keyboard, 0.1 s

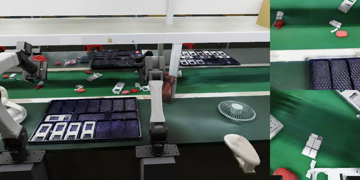R 62 605 1224, -26 73 63, 90 -4 43, 28. L -529 461 942, -2 67 74, 100 -1 3, 73. Camera 677, 0 48 88, 100 0 0

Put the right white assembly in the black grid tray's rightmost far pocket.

R> x1
